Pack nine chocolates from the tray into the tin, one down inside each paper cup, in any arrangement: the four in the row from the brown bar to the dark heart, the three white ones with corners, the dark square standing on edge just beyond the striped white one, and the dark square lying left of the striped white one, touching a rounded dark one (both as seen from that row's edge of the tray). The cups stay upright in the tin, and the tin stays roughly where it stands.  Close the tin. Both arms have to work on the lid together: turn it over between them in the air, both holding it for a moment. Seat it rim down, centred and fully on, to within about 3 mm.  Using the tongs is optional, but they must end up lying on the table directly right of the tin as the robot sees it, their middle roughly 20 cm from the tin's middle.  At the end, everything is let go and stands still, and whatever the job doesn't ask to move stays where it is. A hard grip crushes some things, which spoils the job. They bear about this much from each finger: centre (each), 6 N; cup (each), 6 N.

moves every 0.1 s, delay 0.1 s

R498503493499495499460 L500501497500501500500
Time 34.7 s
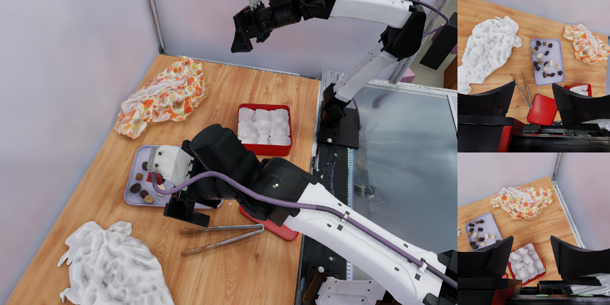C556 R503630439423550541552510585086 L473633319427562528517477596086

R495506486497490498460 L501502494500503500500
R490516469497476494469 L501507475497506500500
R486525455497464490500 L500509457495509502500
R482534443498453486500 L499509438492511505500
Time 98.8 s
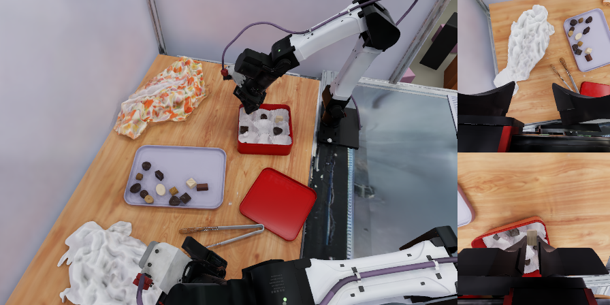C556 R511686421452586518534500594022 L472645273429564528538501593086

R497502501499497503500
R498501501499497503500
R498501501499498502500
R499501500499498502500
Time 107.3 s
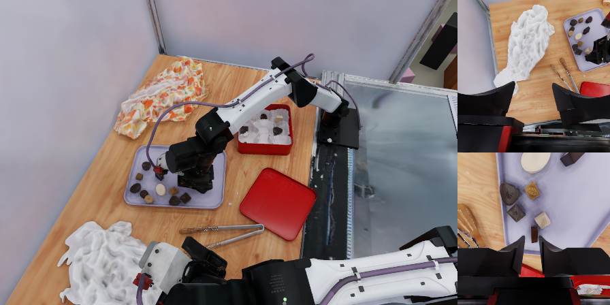C556 R474696350463593495492502600032 L472645273429564528538501593086

R502503502
R500501501500499499494
R500500500500500500494
R500500499500500500488
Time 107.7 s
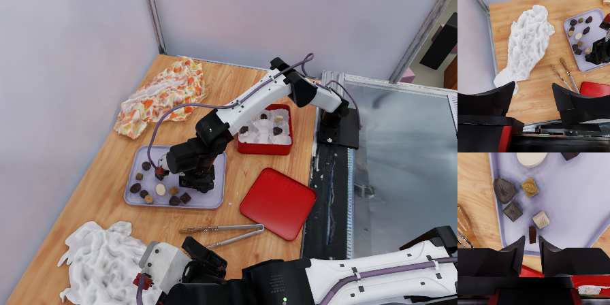C556 R474697351464593496491501600030 L472645273429564528538501593086

R500500499500500500488
R500500499500500500488
R500500499500500500490
R500500499500500500491
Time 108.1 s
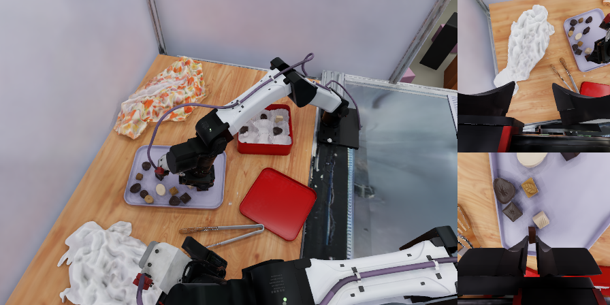C556 R474697351464593496491501600016 L472645273429564528538501593086

R500500499500500500495
R500500499500500500495
R503494501501500498495
R506489502501500497504
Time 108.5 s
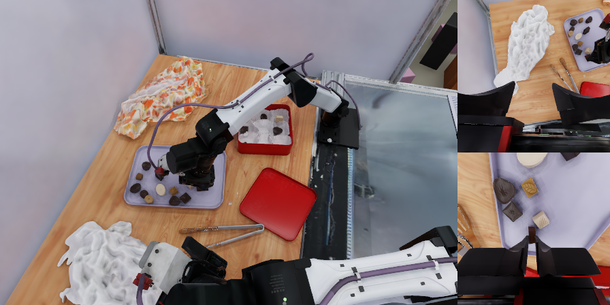C556 R474697351464593496491501600015 L472645273429564528538501593086

R506468503501500497500
R507449503
R511436505
R518436510499499499500
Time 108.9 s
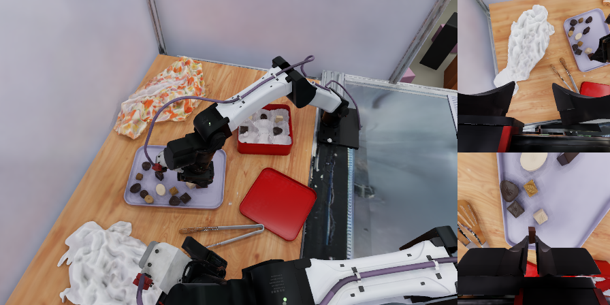C556 R474689351464593495491502600015 L472645273429564528538501593086

R543457524501498495500
R561466535500497495500
R575469545500496495500
R571469544497496499500
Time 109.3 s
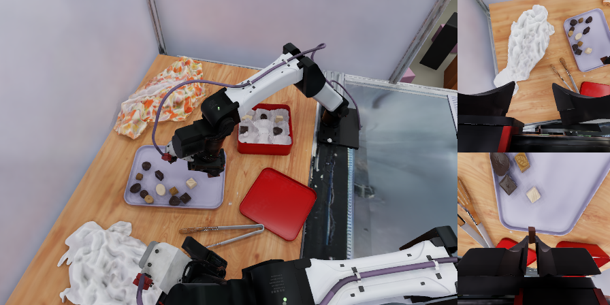C556 R487683358474596498489499599015 L472645273429564528538501593086

R566475541496496500500
R567484541497496499500
R569489541498496497500
R571491542499496496500
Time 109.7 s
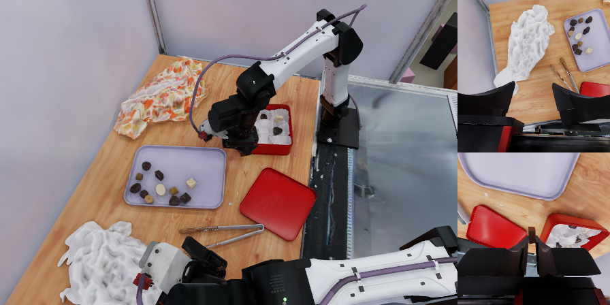C556 R511678373479598498486499599015 L472645273429564528538501593086

R568491541499495497500
R567492540499495497500
R554501532499496498500
R543509525499497498500
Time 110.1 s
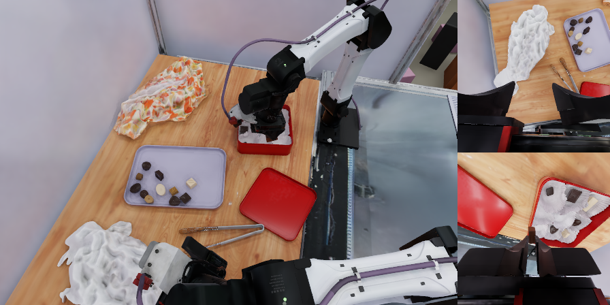C556 R531677386482598496483501598015 L472645273429564528538501593086

R527522515500498497500
R514530508
R505526503
R502519501499499501500
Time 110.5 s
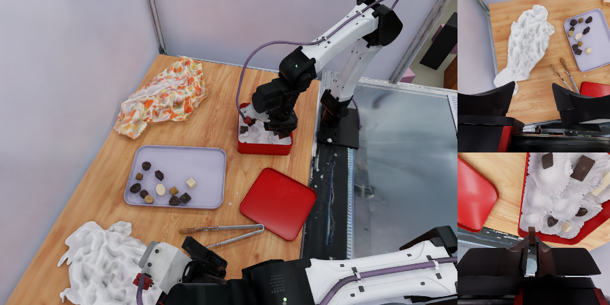C556 R540683391486599498481500598015 L472645273429564528538501593086

R500510500
R500505500
R501503501
R503502502
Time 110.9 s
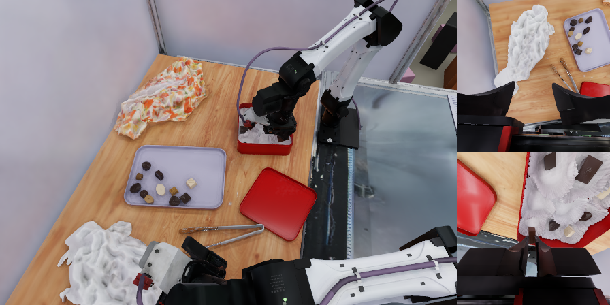C556 R540686391484599496481500598015 L472645273429564528538501593086

R504502502
R504502502
R504502502
R503501502
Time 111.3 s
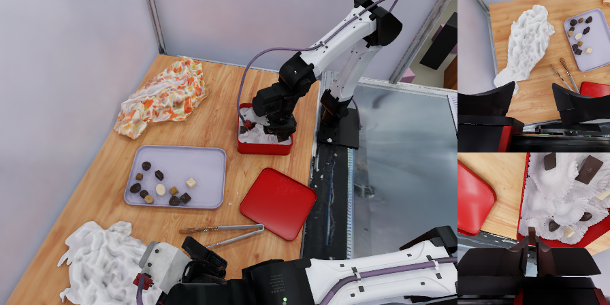C556 R540687391485599497480500598015 L472645273429564528538501593086

hold
hold
hold
hold
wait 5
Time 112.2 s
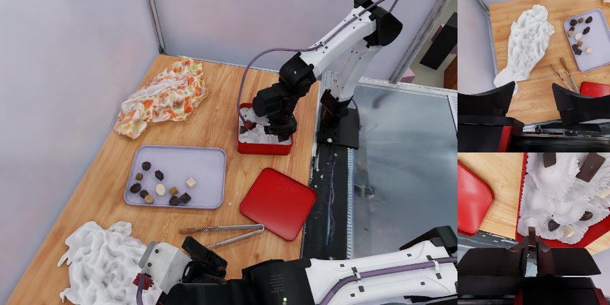C556 R540687392485599497480500598015 L472645273429564528538501593086

hold
R499503499
R498506498
R496512498
R495517497500500501500
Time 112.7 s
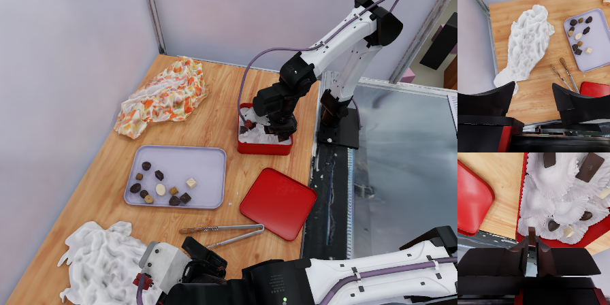C556 R540687392485599497480500598015 L472645273429564528538501593086

R496521497
R496523497
R496518497500500499500
R496513497
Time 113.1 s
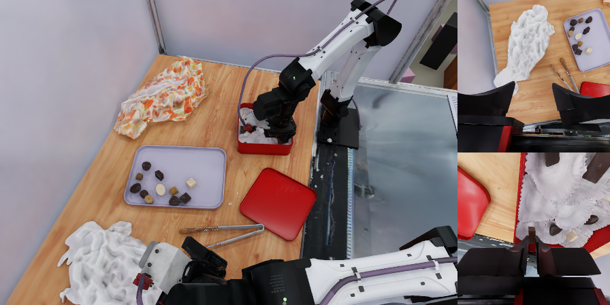C556 R540692392485599497480500598015 L472645273429564528538501593086

R496508497
R497506498
R499506499500500499514
R500506499501500499507
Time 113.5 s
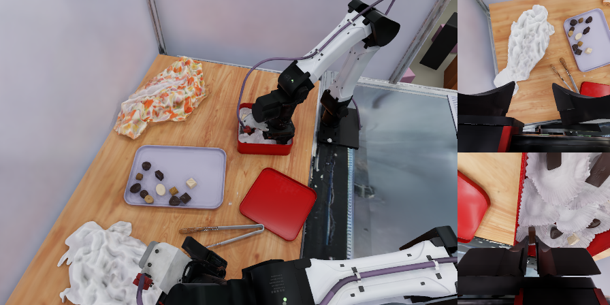C556 R540694391484599496480501598015 L472645273429564528538501593086

R503500501501500497505
R505493502502500497500
R505473502
R504455502
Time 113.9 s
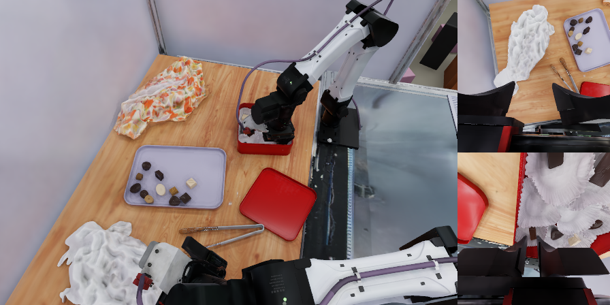C556 R540695392487599497480500598022 L472645273429564528538501593086

R493446496499499501500
R485445492498498504500
R467464483498493504520
R451479475499488504520
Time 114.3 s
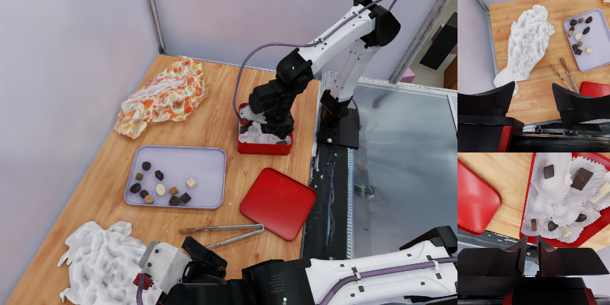C556 R536682390483598496479501598024 L472645273429564528538501593086

R434492467499484504515
R426497462499482505500
R420495459497480508500
R416492457496479510500
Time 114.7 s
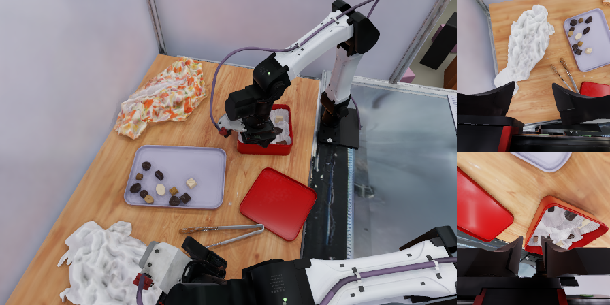C556 R518681381483598494467500595041 L472645273429564528538501593086

R416491457495479509500
R418492458495479508500
R421500459496479507500
R427508462497479505500
